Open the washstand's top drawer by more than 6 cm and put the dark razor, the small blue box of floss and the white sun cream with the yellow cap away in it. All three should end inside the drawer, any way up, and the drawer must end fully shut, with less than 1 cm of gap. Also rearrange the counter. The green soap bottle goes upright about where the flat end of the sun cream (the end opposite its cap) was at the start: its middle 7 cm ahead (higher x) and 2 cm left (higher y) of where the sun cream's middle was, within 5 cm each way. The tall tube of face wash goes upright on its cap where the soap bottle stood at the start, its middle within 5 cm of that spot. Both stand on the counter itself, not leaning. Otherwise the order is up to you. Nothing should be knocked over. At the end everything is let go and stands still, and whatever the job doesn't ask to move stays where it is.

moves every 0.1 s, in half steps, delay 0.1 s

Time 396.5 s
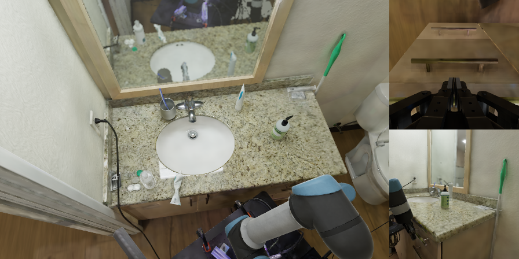C563 R644821331495596528401499487008

R510464493488500497511
R509462492491500495528
R510460495488500497517
R509472497493500496513
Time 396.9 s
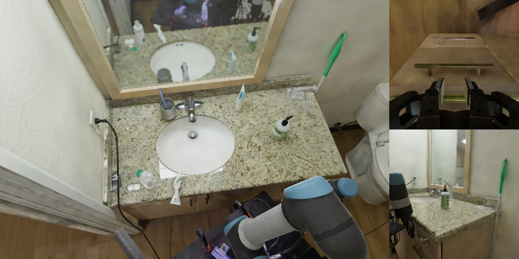C563 R644816328496598520401499487032

R511472499492500498517
R509470497493500496515
R509462492488500497529
R509462492489500495517
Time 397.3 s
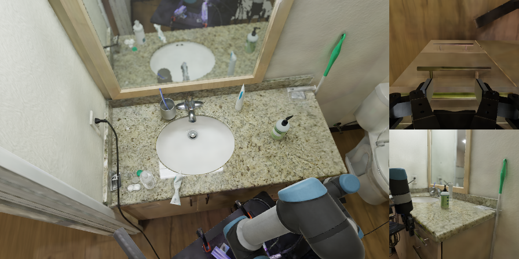C563 R645812327497599514401499487054

R509472497493500496513
R509472498493500496517
R509470497492500498515
R511472499494500498513
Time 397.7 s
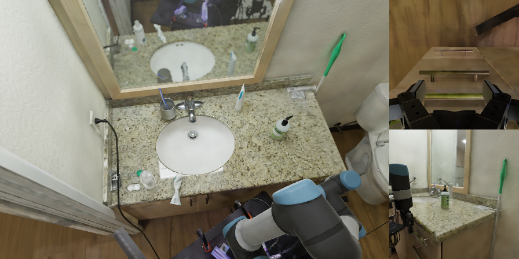C563 R645808325498600509401499487077

R510482503
R509490505
R507492504
R507492504
R507492504
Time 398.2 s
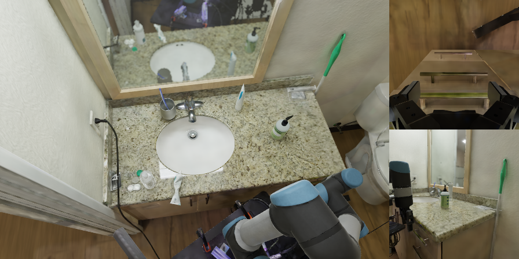C563 R645806325498600507401499487084

R505494504
R504496501
hold
hold
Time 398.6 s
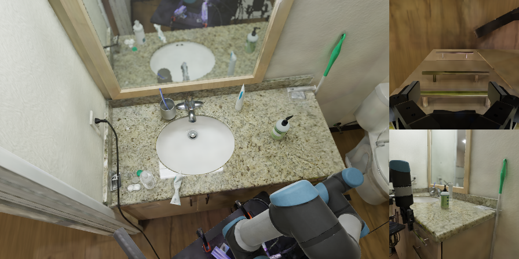C563 R646805325499600507401499487084

hold
hold
hold
hold
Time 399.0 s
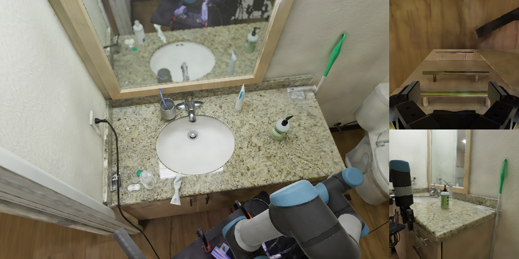C563 R646805325499600507401500487084

hold
hold
hold
hold
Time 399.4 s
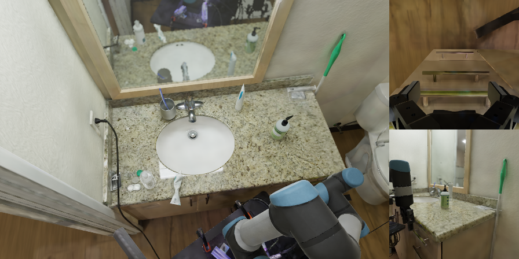C563 R646805325499600507401500487084

hold
hold
hold
hold
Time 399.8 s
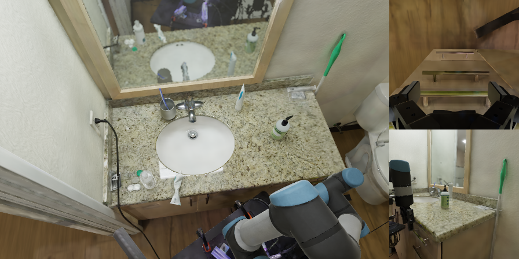C563 R646805325499600507401500487084

done
